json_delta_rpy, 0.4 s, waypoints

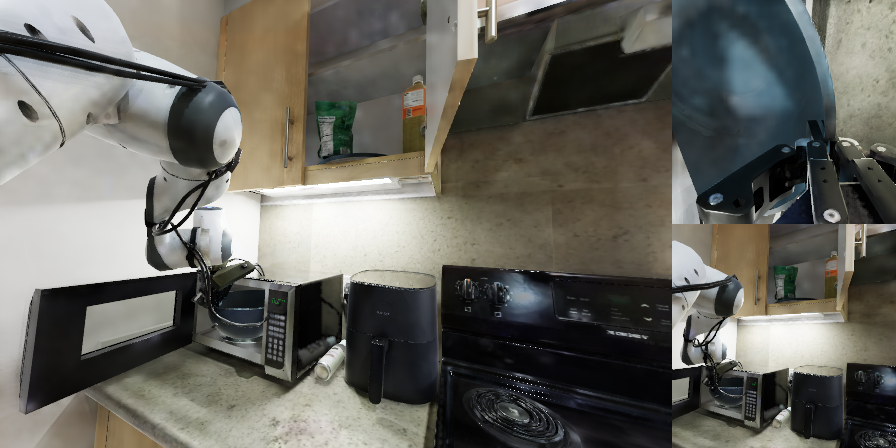R 662 391 170, 34 23 -91, -94 8 -33, 6. Camera 74 -257 399, 92 37 8, 37 -93 3

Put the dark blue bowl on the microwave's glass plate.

{"arm": {"position": {"x": 0.1, "y": -5.3, "z": 4.1}, "rotation": {"roll": -6.6, "pitch": -9.7, "yaw": -2.5}, "grip": 0.28}}
